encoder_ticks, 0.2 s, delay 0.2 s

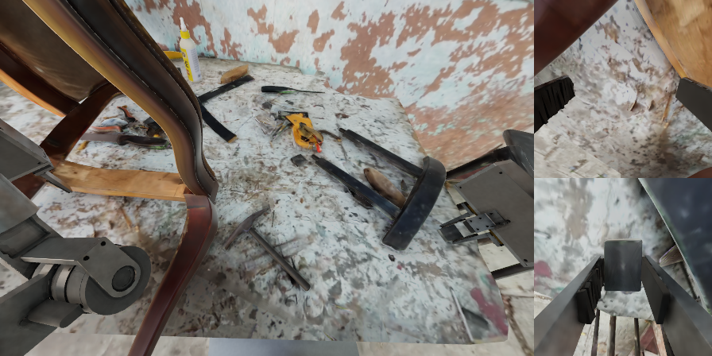R joints 146 -56 -121 -109 65 139 -36, 349 -351 78, 0 -1 -100, 98 21 0, 31. L joints 35 94 -110 -102 48 142 -7, 427 545 99, 4 2 -100, 66 -75 1, 96. Camera 243 122 482, 53 -10 -84, -5 -100 8
3707,1416,674,810,2789,3630,1636,31,2451,3117,797,893,2600,3668,1970,96

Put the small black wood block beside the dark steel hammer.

3749,1222,638,938,2647,3644,1967,0,2451,3117,797,893,2600,3668,1970,95
